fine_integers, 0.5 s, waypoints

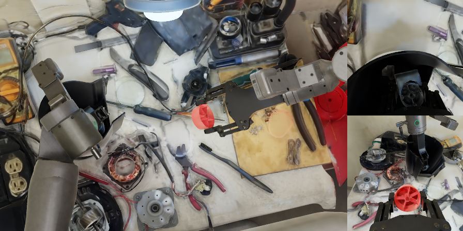R 369 -66 172, -3 92 -38, 97 12 20, 46. L 435 157 63, 36 0 -93, 38 -92 15, 46. Camera 123 43 965, 31 -6 -95, -19 -98 0
36885,-6585,17164,-13149,-16942,-11014,4558,43469,15738,6258,29508,6214,5536,4589

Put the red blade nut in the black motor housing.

36877,-6571,17161,-13141,-16963,-11008,32,43687,15653,7398,29497,6171,6036,6089
